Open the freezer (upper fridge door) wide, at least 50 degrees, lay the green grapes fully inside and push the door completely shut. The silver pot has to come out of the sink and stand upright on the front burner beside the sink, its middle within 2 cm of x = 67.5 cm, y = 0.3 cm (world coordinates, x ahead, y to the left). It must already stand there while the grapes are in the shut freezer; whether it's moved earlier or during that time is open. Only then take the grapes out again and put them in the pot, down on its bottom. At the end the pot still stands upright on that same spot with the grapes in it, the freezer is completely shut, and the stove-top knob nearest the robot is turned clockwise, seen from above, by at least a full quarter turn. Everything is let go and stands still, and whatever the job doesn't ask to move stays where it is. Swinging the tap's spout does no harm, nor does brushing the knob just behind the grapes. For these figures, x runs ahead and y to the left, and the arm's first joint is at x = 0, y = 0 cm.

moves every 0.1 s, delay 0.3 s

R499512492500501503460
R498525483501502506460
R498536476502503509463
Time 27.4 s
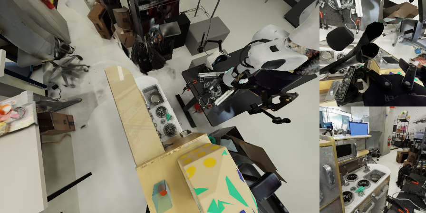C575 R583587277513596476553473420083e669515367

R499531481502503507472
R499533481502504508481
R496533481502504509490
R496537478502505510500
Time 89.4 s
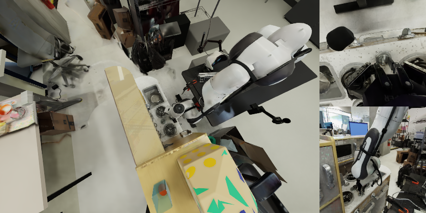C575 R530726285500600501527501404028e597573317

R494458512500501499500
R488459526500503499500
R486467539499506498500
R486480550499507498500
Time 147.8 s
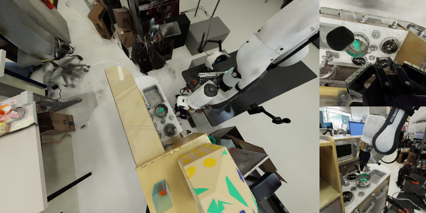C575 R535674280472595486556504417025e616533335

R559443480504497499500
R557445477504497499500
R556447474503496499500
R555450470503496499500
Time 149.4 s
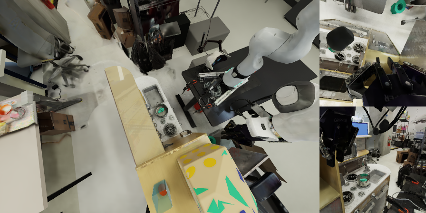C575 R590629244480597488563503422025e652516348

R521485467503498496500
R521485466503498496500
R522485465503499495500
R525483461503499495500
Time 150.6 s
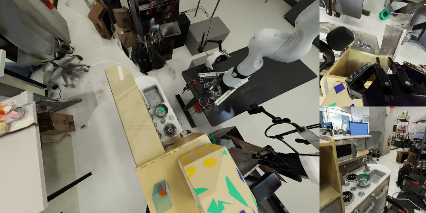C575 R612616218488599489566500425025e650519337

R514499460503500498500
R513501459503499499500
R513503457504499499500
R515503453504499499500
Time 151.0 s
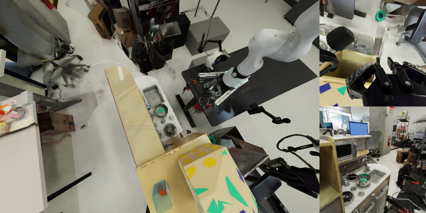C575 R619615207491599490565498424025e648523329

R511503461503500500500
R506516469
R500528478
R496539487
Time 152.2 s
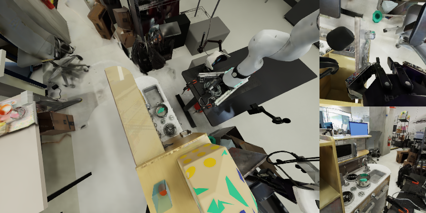C575 R622635196492600494563500423025e644533314

R485493545499501500500
R483495545499502500500
R479497549499502500500
R483497541
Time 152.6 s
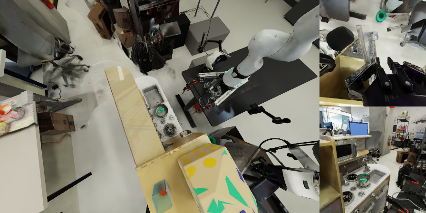C575 R616633207490599494559501419025e645527322

R479496539498501501500
R475496537497501503500
R469496538496501504500
R475495532497500504500
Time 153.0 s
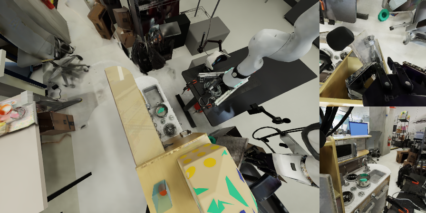C575 R611633218489599494555501417025e647523329

R470495529497500506500
R465494526497500508500
R458495527496501509500
R466496522497501507500
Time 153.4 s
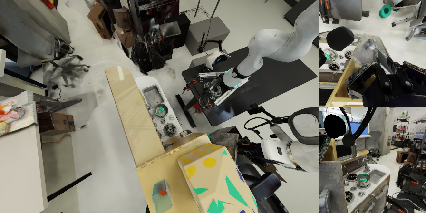C575 R603633227486599490552499414025e648520335

R464496519497501508500
R461495516497502508500
R461494513497502508500
R458494511497502508500
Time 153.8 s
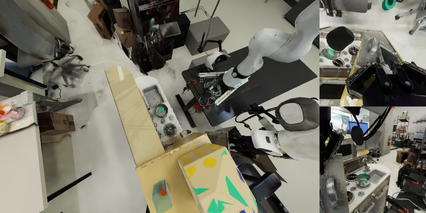C575 R592633233480597487550499413025e648519339

R459494509497502508500
R462495506498502508500
R474497503499501506500
R479499500499500505500
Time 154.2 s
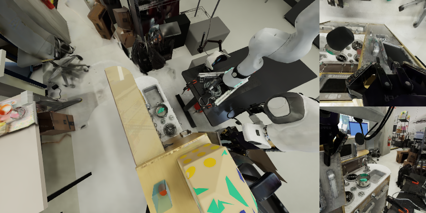C575 R581633236473595484547499412025e647519340

R481500497499500504500
R484500497500499503500
R482500497500500503500
R481499496500500503500
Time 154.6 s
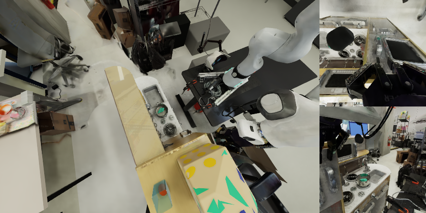C575 R574632238467593483545499411025e645519341

R480498495500500504500
R483498494500499503500
R482498493500499503500
R482498493500499503500
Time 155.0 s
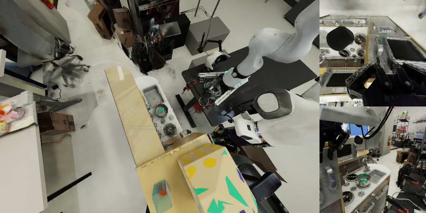C575 R572632238466592482544499410025e645519340

R480498493500499504500
R480499493500500504500
R483499494500500503500
R486499494
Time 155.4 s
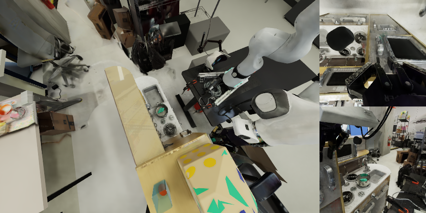C575 R570632238465592482544499410025e644519340

R488498494
R489498494
R490498494
R491498495
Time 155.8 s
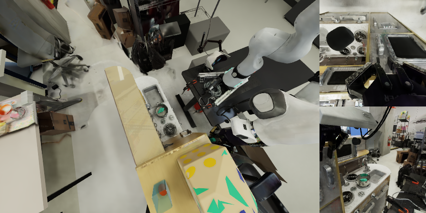C575 R568632238464591481543498410025e643520339

R494499496
R498500497
R497499498
R497499498
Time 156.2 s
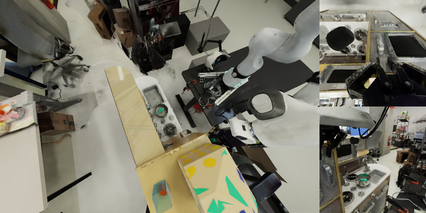C575 R566632237462591481543499410025e643520338

R497499498
R508495505501498500540
R516492511501497499540
R523490516501497499540
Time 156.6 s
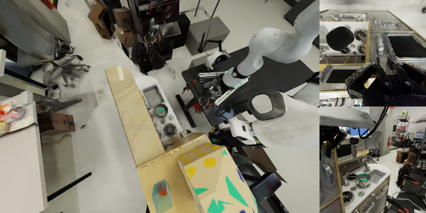C575 R566632237462591481544499410025e642520338

R522491518502497499540
R525491522502497498539
R526492525502497498530
R527493525503497498522
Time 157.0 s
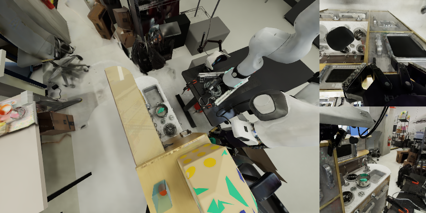C575 R567631236462591481544499410045e643520339

R526494525503497497514
R525494524502497497505
R524495522502498497500
R523496522502498497500
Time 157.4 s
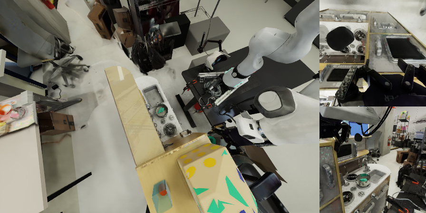C575 R571629238463591480546500411081e645519342

R523496521502498497500
R522497520502498497500
R520497518502498497500
R518498517502499497500
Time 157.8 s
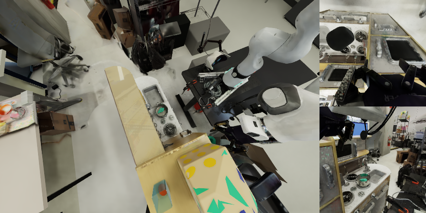C575 R573628240463591480547500412083e647517344

R517499516502499497500
R516499515502499497500
R516499514502499497500
R515499514501499497500
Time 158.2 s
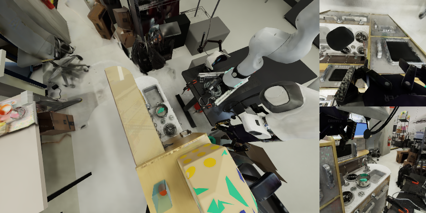C575 R575628241463591480548500412083e649517346

R514498512
R510498509
R505499506
R501500502
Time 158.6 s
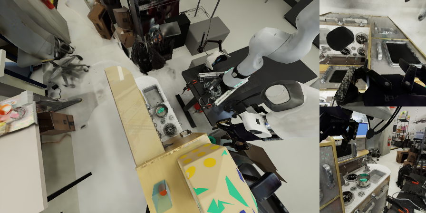C575 R577628243465592481548500412083e650517347

R498501500
R497501498
R497501497
R498501497
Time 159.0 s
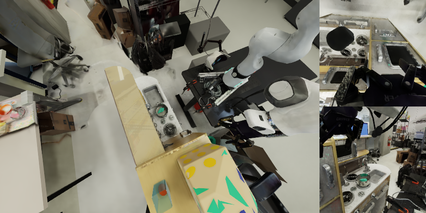C575 R579627246466592481549500413083e652516350

R498501497
R498501496
R498501496
R498501496
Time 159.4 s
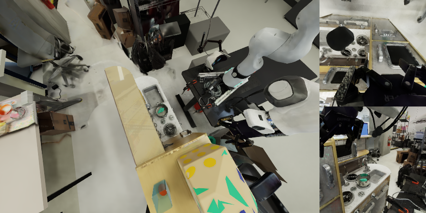C575 R579627246466592481549500413083e652516350

R498501497
R498501497
R498501497
R499500497
R499500498
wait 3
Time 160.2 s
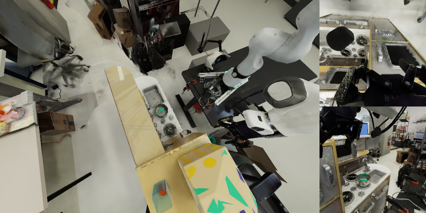C575 R579627245466592481549500413083e651516349

hold
hold
hold
hold
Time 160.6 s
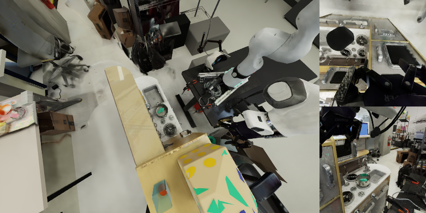C575 R578627245466592481549500413083e651516349

hold
hold
hold
hold
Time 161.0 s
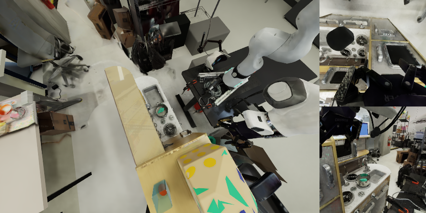C575 R578627245466592481549500413083e651516349

hold
hold
hold
hold
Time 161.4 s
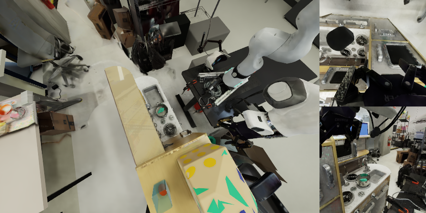C575 R578627245466592481549500413083e651516349

done
